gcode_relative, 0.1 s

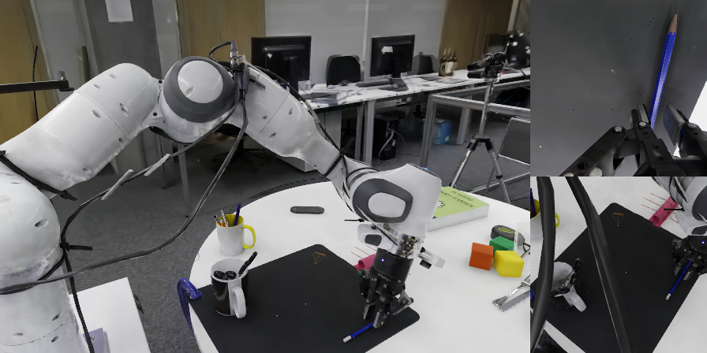R 611 -135 19, -31 -2 -95, 10 -100 -1, 22. Camera 123 -586 615, 42 82 -37, 88 -47 -3

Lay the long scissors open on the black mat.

G91 G1 X-7.7 Y7.0 Z12.0 A1.1 B-0.9 C3.4 S21.5
